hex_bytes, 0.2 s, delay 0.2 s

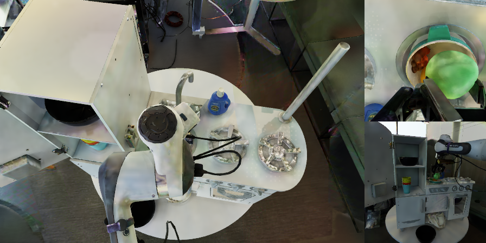R -37 690 278, 2 95 30, -100 -1 9, 52. Camera 1210, 0 89 45, 100 0 0

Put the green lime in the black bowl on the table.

800800800800800800DF4
